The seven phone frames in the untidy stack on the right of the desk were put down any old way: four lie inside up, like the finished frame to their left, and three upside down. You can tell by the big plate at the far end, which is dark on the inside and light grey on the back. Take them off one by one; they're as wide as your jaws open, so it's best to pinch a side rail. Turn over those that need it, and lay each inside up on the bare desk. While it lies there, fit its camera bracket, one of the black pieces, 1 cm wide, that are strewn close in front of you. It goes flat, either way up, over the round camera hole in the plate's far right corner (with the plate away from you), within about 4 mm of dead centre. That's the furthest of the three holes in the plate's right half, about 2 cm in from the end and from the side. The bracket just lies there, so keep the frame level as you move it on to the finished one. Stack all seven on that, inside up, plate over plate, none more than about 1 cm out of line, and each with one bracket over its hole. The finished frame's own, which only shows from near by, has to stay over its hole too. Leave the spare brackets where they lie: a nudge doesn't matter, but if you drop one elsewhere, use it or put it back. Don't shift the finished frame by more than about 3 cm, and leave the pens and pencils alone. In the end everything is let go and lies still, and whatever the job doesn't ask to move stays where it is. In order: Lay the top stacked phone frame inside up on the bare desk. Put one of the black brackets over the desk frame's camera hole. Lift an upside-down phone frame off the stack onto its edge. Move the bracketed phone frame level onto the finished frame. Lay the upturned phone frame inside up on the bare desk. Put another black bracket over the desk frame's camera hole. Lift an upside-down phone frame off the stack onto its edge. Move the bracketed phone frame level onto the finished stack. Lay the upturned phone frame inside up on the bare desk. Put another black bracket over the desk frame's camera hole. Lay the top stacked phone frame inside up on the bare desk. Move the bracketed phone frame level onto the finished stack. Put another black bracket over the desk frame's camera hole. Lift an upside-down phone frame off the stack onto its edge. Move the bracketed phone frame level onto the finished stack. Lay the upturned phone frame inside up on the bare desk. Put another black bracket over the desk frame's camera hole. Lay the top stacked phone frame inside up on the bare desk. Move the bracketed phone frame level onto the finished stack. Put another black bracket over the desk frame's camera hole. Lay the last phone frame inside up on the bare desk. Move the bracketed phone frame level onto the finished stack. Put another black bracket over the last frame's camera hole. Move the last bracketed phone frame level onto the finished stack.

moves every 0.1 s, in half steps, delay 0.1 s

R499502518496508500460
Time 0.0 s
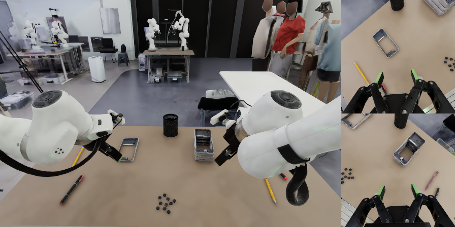C527 R549618396482588544576484563081e597504279 L442619398519587545585509447081e394505279

R497504536490516502460
R495506567483528501460
R494506580478536500460
R493506592476542499460
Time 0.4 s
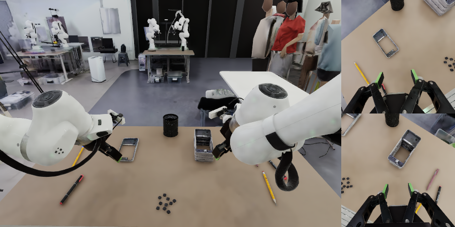C527 R549619406488592537587492548054e594505289 L442619398519587545585509447081e394505279

R492506594477542501464
R494508596476542499473
R493508594476542499481
R492504590477540501490
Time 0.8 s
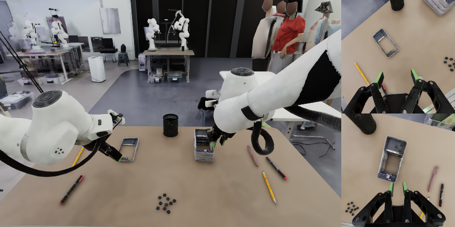C527 R548621423496597525597498523024e591509307 L442619398519587545585509447081e394505279

R493504587478538500500
R494504565483530501500
R492502549487522501500
R495498526492512501500
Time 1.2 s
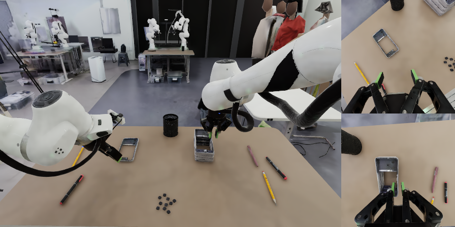C527 R547623438500599512600500498018e588518324 L442619398519587545585509447081e394505279

R498496516494508500500
R499498507
hold
hold
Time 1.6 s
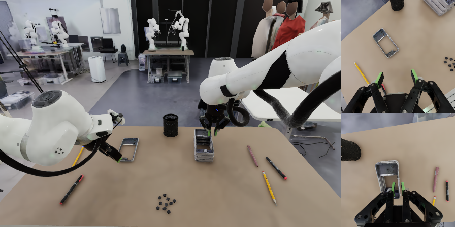C527 R546622441500600508600501493018e587521329 L442619398519587545585509447081e394505279

hold
R501516502502500499500
R500530504
R500536506
R500526506
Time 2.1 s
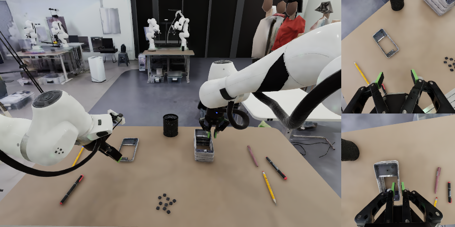C527 R546626441500600508600501493018e586522329 L442619398519587545585509447081e394505279

R502512504
R501508502
R501506502502500499482
R501504502502500499482
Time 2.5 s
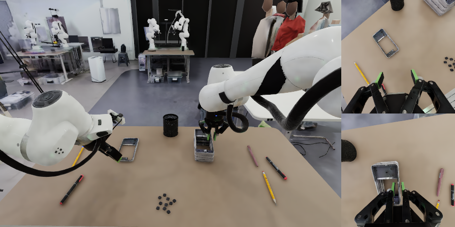C527 R546629442500600509600501493017e586523331 L442619398519587545585509447081e394505279

R500500500502500499484
R502500499502500499493
R502484499502500499495
R502466499500500500495
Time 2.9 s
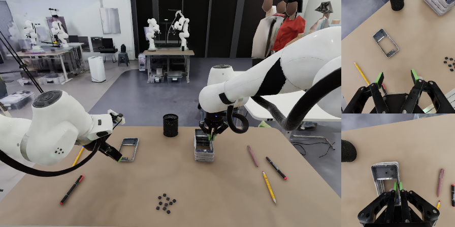C527 R546629442500600510600500493005e586522330 L442619398519587545585509447081e394505279

R500458500500500500495
R500464500
R497480499
R497486499
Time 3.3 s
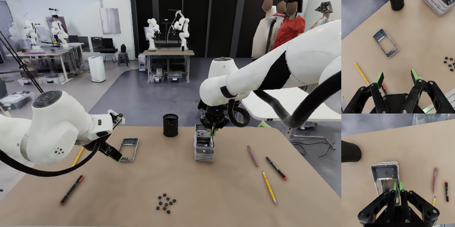C527 R547622442501599510600500493005e587521328 L442619398519587545585509447081e394505279

R497492499
hold
hold
hold
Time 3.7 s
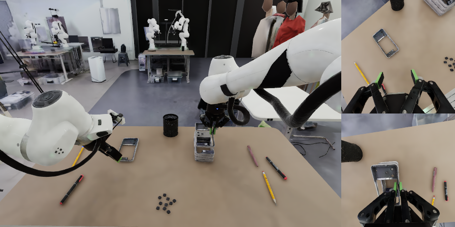C527 R547620442500600510600500493005e586521328 L442619398519587545585509447081e394505279

R479508487498498501495
R459514474
R425524451496496500495
R410528440495494498495
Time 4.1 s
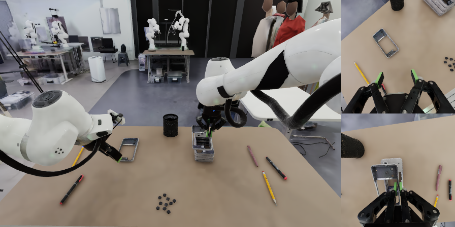C527 R540623438500600508600501494005e585521327 L442619398519587545585509447081e394505279

R399532434495492498495
R397532434497492497495
R400534436497492499495
R399534434496494500495
